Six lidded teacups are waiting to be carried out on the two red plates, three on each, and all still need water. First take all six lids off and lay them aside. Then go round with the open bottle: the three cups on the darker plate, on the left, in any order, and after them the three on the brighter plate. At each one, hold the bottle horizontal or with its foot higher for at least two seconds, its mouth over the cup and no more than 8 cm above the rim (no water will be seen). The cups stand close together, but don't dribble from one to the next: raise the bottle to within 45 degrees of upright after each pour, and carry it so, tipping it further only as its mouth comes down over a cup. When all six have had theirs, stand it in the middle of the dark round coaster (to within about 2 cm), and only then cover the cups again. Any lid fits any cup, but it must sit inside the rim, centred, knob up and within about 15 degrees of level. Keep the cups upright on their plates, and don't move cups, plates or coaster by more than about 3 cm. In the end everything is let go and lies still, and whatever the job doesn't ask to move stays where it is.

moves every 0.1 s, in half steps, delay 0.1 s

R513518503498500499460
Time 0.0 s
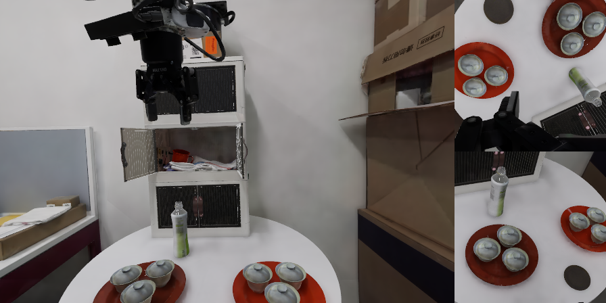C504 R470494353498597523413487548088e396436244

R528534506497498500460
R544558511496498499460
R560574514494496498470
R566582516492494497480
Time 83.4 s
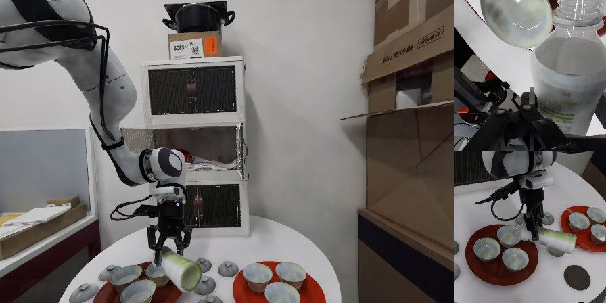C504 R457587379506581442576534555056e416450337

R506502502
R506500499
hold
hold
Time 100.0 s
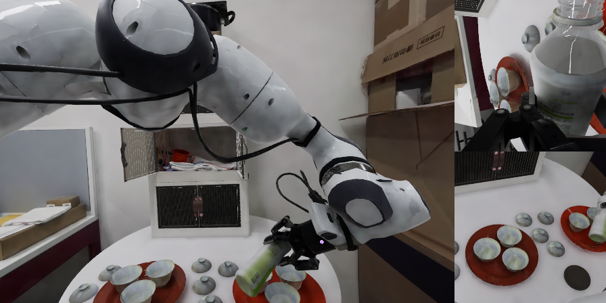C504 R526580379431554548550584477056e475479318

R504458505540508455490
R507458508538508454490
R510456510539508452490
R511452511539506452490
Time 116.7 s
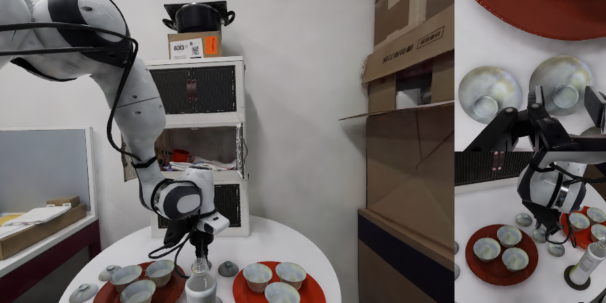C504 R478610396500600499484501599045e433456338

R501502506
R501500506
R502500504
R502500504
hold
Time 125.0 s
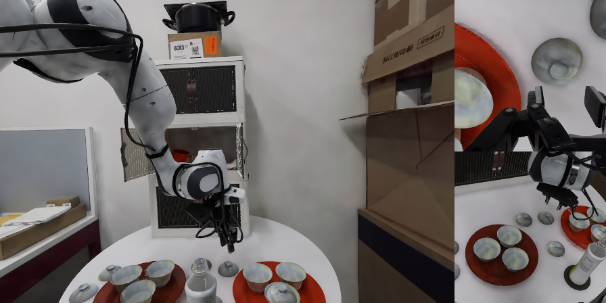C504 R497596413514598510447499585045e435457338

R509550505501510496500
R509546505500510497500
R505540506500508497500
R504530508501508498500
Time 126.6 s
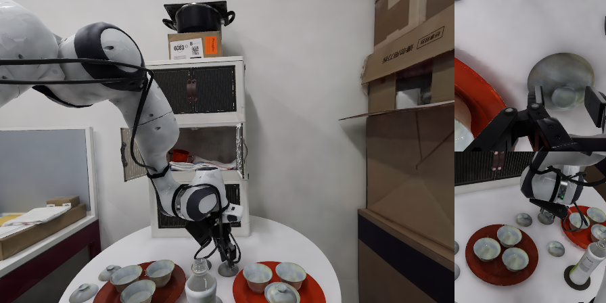C504 R497610414517598509450501586045e436467345

hold
hold
R497500500500500500460
R497500500500500500460
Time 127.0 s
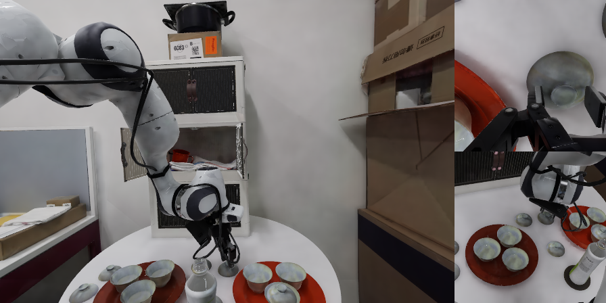C504 R497610415517598509452500588044e436467345

R497500500500500500460
R498500499500500500467
R498500499500498500475
R498500499500498500475
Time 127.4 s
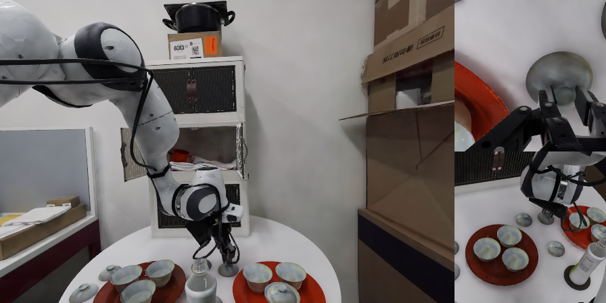C504 R497610415517598509452500588026e436466344

R498474499500498500475
R498448499
R506402495
R515362487498496499490
R534370466497490500490
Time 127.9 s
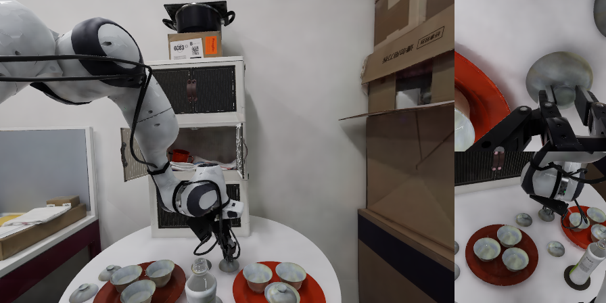C504 R499605417518598511452499588026e436464343

R550392445494484501490
R561424431493480502490
R550454435492482501490
R555474436493480502490
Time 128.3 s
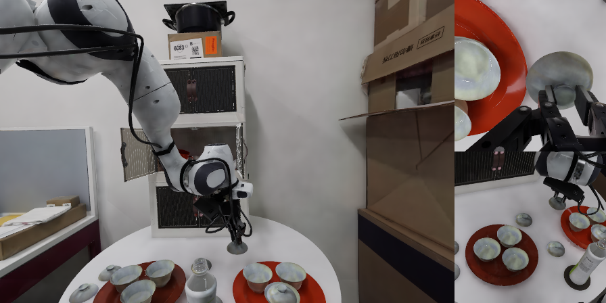C504 R507590414518598513449498586026e437456337

R555486442493478502490
R564490443495474504490
R554488453496478502490
R561486456496478502490
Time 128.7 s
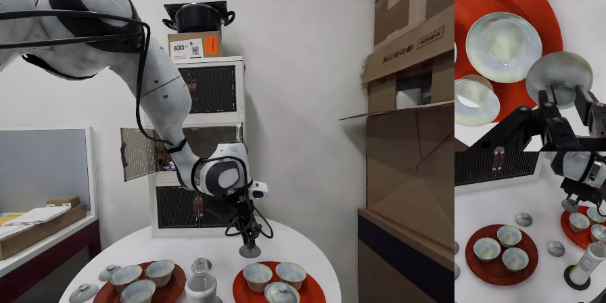C504 R516589407517598512443499582026e441456333

R566486460496478502490
R573488458496476502490
R563492465498478503490
R568496464498478503490
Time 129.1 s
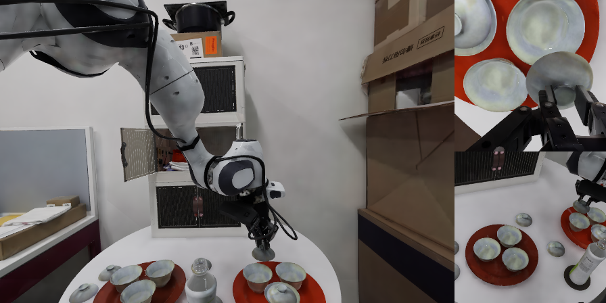C504 R527588400516598514436500577026e448456329

R573500465498478503490
R571502467496478502490
R569510470498480503490
R561518474498480503490
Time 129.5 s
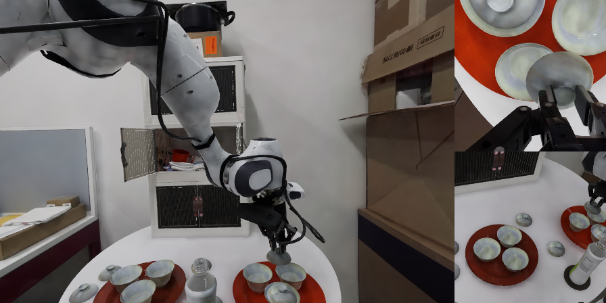C504 R538588394515598514430500572026e454458326

R547520481498482503490
R530528490498486503490
R515532497498490503490
R506526502499492502490
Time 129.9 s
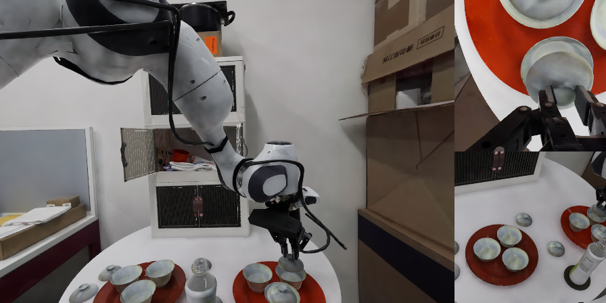C504 R545591391514598515427500568026e459462324

R503518502499494502490
R504510501500494500490
R506506499
R506506499
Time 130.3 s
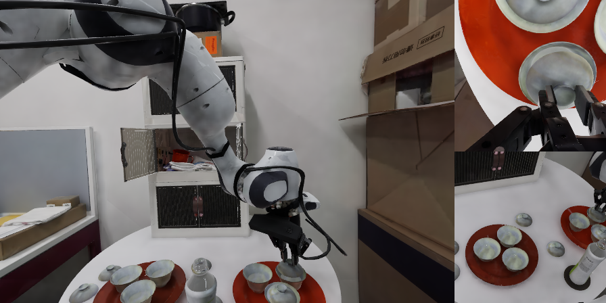C504 R544595391513598514426500567026e460464325

R506506499
R507508498
R507510498
R507512498
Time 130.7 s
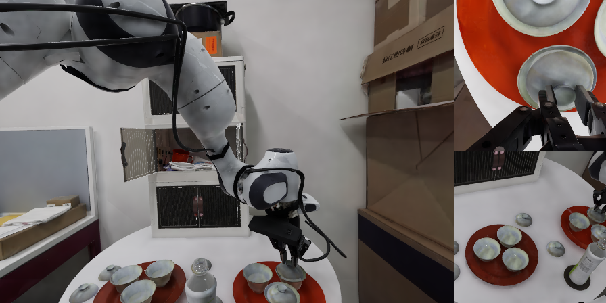C504 R544596391513598514426500567026e460464326

R507514498
R507514498
R507510498
R504506498
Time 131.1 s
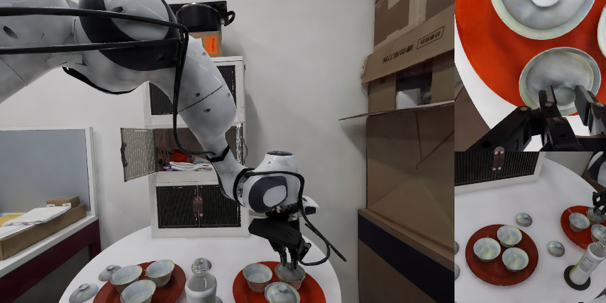C504 R544597391513598514426500567026e461465326

R504506498
R504506498
R504506498
R504506498
R502506497
R502506497
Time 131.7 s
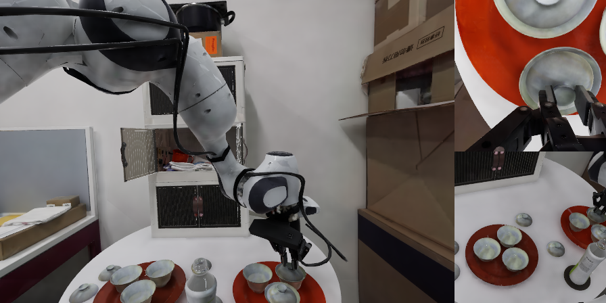C504 R544598391513598515425500566026e461465326

R501506498
R500506497
R500504497499500502520
R500504497499500502520
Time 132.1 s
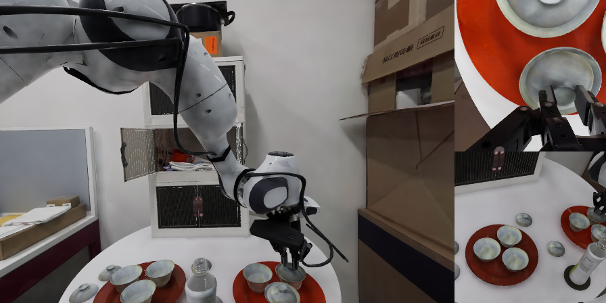C504 R544598391513598515424500566026e461466326

R500504497499500502520
R500500500500500500512
R500466503500502500500
R495438504
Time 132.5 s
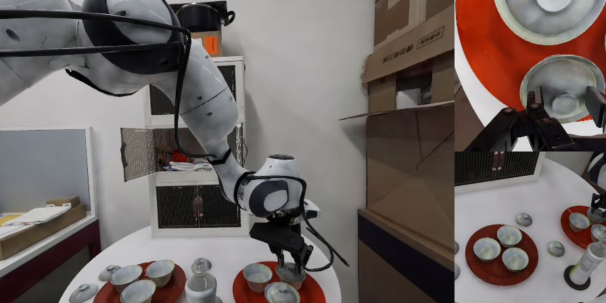C504 R544600390512598514424500565046e461466326

R464436495498512503500
R429440483495522506500
R396450471491532508500
R402460467491528508500
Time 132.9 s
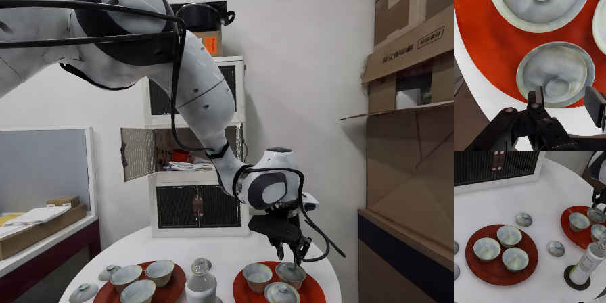C504 R542594392513598515427499569045e459463325

R397466463491530508500
R396472458491532508500
R390474453491536508500
R406476458492532507500
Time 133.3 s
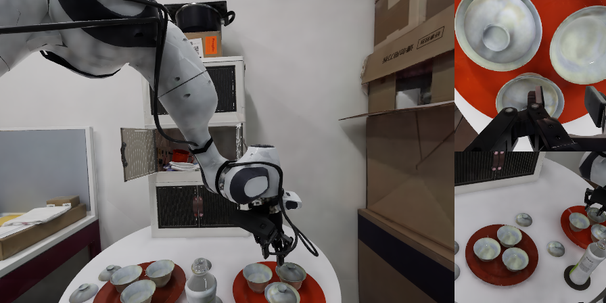C504 R530593390511599510436499577045e452457326

R402474460492532507500
R401474459495534506500
R393474458494538508500
R408474462495532506500
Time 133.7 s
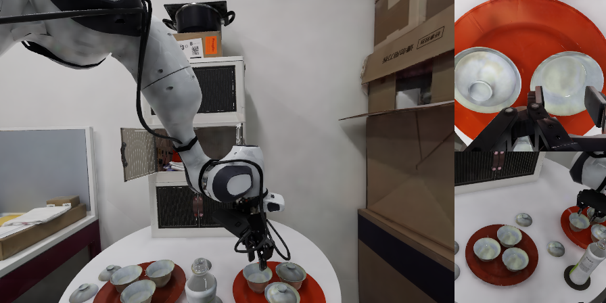C504 R517593386508600505448500585045e446452326

R407474463496532505500
R404474461496534505500
R395474459497538508500
R410474466498532506500
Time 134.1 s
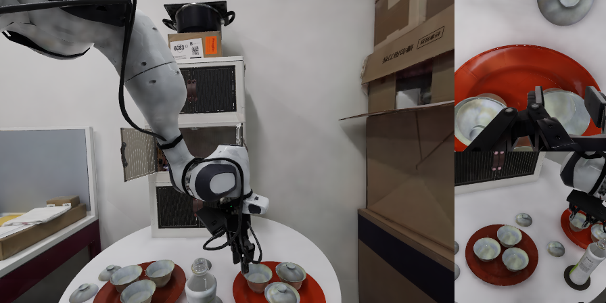C504 R505593383505600502460500592045e440448326

R410488466498532506500
R411502464498532506500
R407516463498534506500
R426510468499528504500
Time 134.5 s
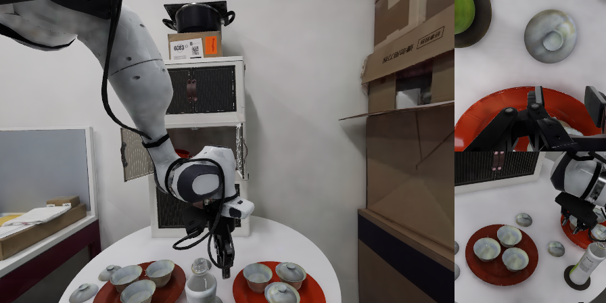C504 R493594381501600500472500596045e436445325

R447524477499522502500
R465532483500516500500
R476540489501512498500
R482544491500510500500
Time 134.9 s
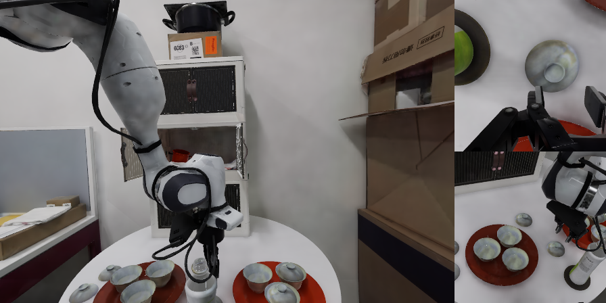C504 R486599378500600499480500598045e434446326

R486540492500508500500
R491530493500508500500
R495522496500506500500
R498516499
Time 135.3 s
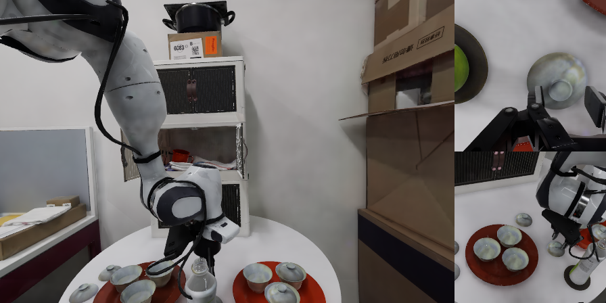C504 R484606377500600499482501598045e436449330

R500512503
R502512504
R502514504
R500512503
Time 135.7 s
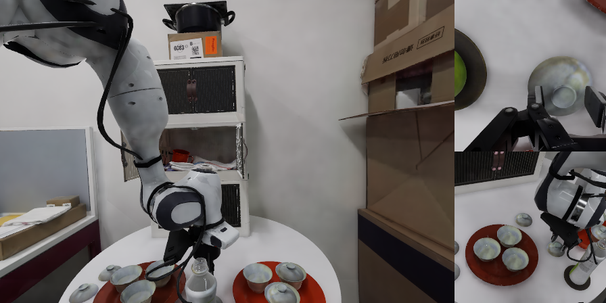C504 R483609376500600499483501599045e437451331

R500508503
hold
R500496503
R500494503
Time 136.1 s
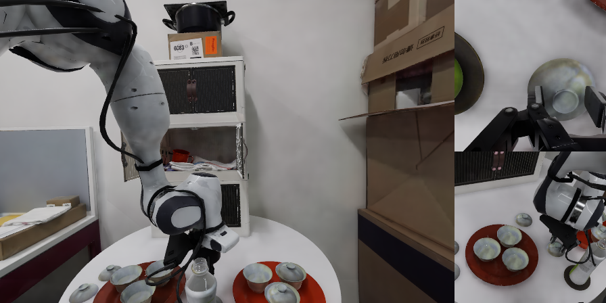C504 R483611376500600499483501599045e438453332

R502492501
R502492501
R500494500
R497494500
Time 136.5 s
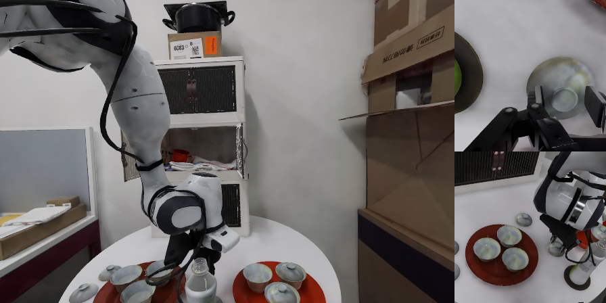C504 R484611377500600499484501599045e438453332

R497494500
R497494500
R498494499
R498494499
R497496498
R496498495
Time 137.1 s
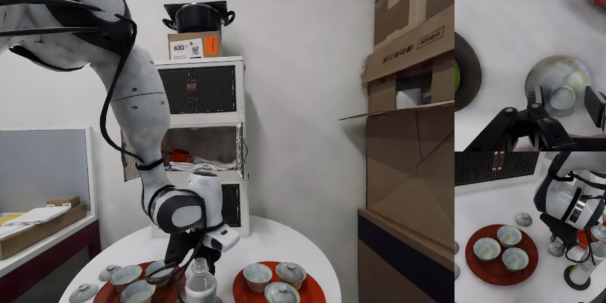C504 R484611377500600499484501599045e438453332

R496500495
R496500495
R496500495
R497500498
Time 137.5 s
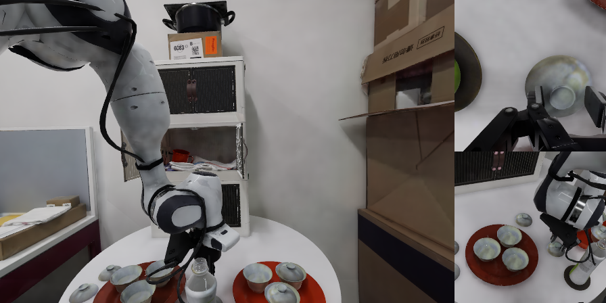C504 R484611377500600499484501599045e438453332

R497498498
hold
hold
hold
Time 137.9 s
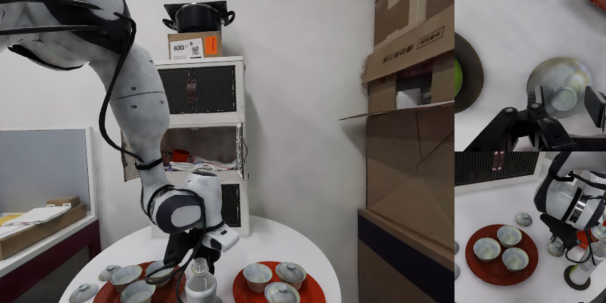C504 R484610377500600499484501599045e438452332

R500500500500500500460
R500502500500500500460
R500502500500500500460
R500502500500500500467
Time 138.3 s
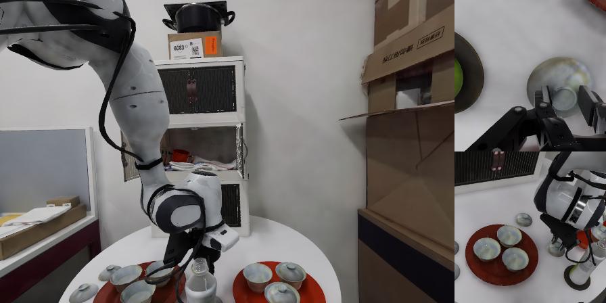C504 R484610377500600499484501599030e438452332

R500500500500500500474
R500500500500500500475
R500478500500500500475
R500458500
R504414501
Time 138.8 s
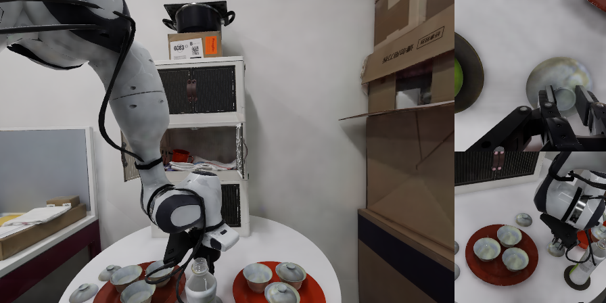C504 R484610377500600500484500599026e437451331

R506378499500496500490
R529370508497482500490
R547378514497470500490
R568416520497458500490
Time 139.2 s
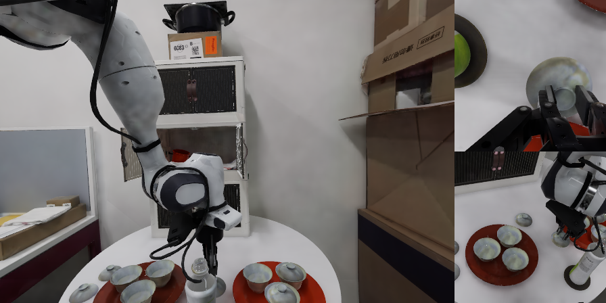C504 R486596379500600501481499598026e434445325

R584454525496450499490
R571486517496460499490
R578504523494458498490
R584514529493454499490
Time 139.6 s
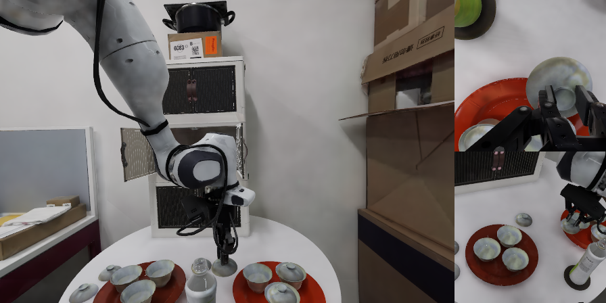C504 R495586382500600502463498593026e434442320

R569516528493462499490
R578518533494460501490
R586518536496454499490
R592518538496452499490
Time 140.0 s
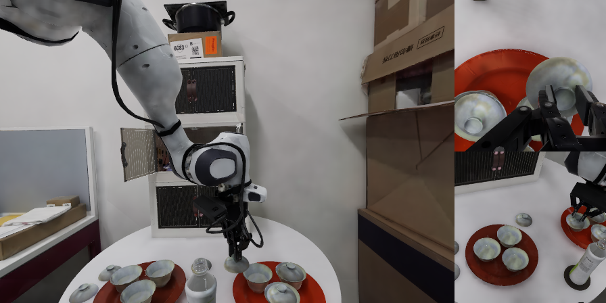C504 R504585385500600502447498585026e439445322

R595518538496452499490
R583532534494458501490
R570544531493464499490
R550544524493474499490
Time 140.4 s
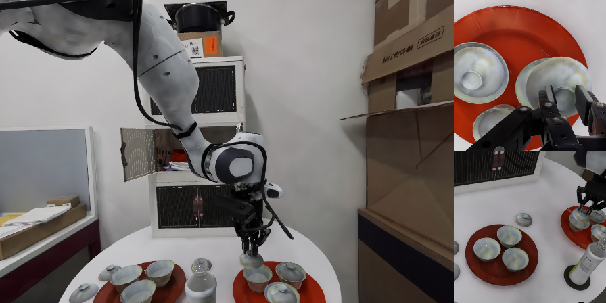C504 R515586389500600502431498573026e445450325

R532548517494482498490
R520548513496486499490
R515538509496490499490
R517530508497492498490
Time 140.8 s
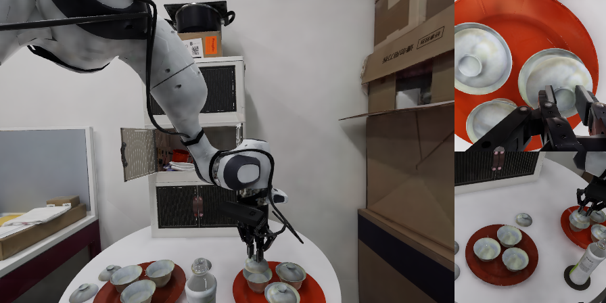C504 R518591390499600501427499568026e448455327

R518524506497492498490
R518522506497492498490
R518524506497492498490
R516526505498492496490
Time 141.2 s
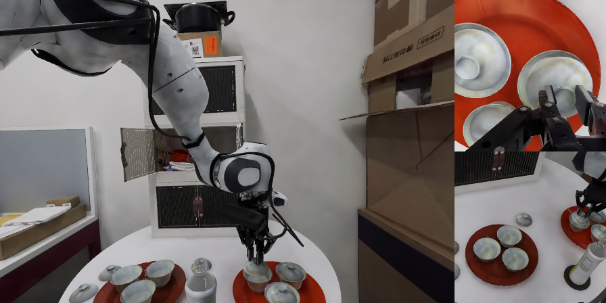C504 R518593390499600500427499568026e449456328

R514526505498492496490
R514528505500494497490
R515530504500494497490
R515532504500494497490
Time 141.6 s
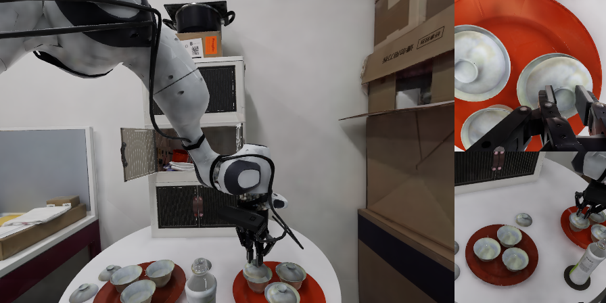C504 R517594390498600500426499568026e449457329

R515532504498494496490
R515528507499494494490
R514522508501494496490
R515518509501494496490
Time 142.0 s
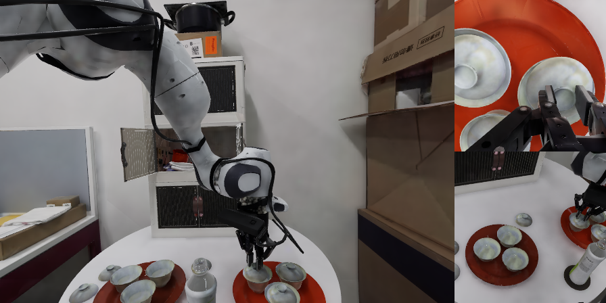C504 R517596389498600500427499568026e450457329

R514516508501494496490
R515518507501494496490
R515518507501494496490
R514516505500494497490
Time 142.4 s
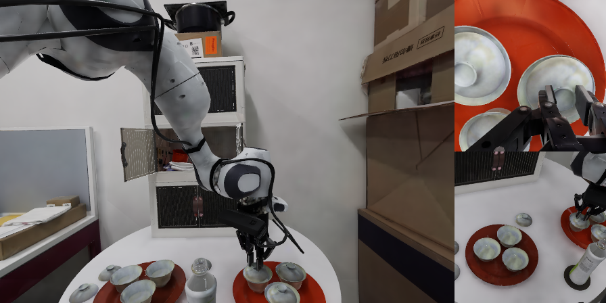C504 R518597390499600500426499567026e450458329

R510514503
R508508503
R503506500
R501506498
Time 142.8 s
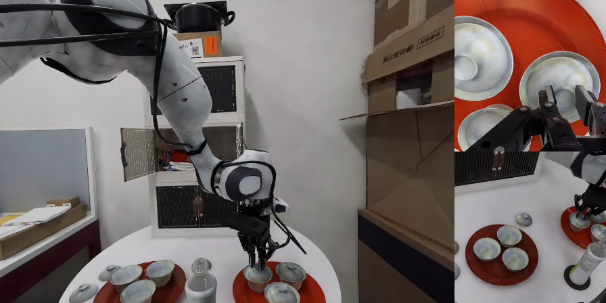C504 R519598391500600501425499566026e451459330

R500506497
R500506497
R500506497497500500520
R500504497497500500520
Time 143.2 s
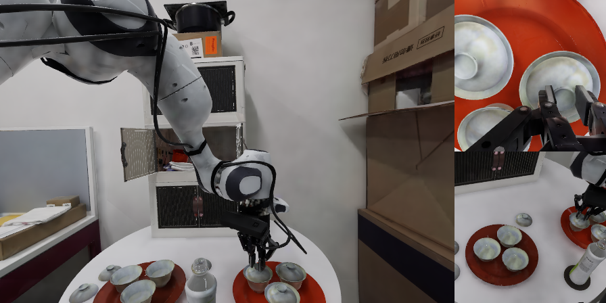C504 R519598391500600500424500565026e451459330

R500504497497500500520
R498502499500502500512
R497470500
R494440501500500500500
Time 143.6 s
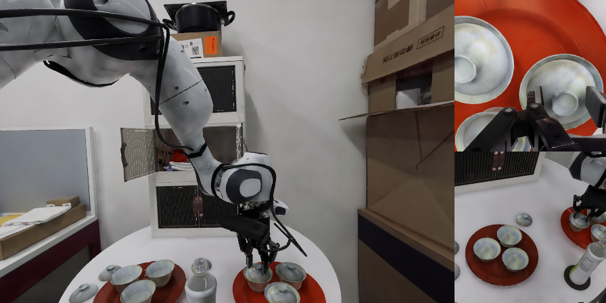C504 R519600390500600499424500565045e451460330

R463436502500496500500
R429438501499492502500
R398446497498488503500
R403460491498492503500
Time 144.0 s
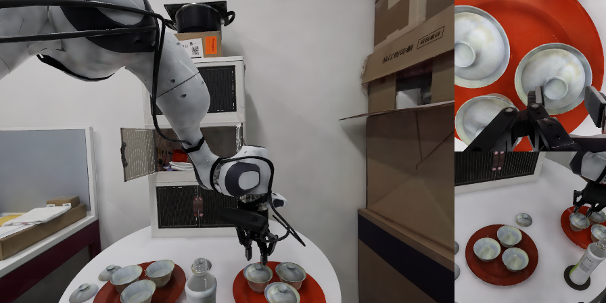C504 R517594393501600501422500563045e449457329

R399468493498490503500
R400474496497490500500
R395478502498488499500
R410480502500492497500
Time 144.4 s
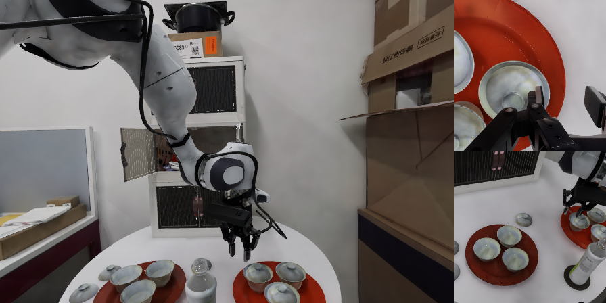C504 R505592395499600500417500556045e444453329

R413480511501492498500
R414480520501490498500
R410478529501488498500
R426480521501492498500
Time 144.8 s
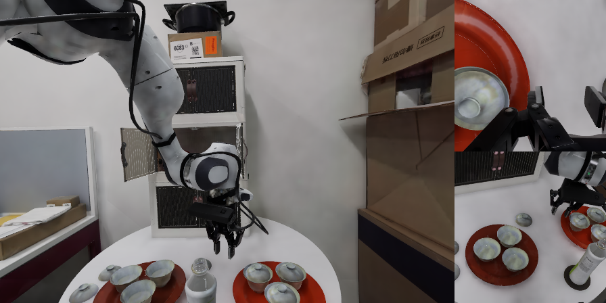C504 R495592399499600499414499551045e440451329

R430480532501492498500
R434482540500492497500
R434482553500490497500
R447482545500492497500
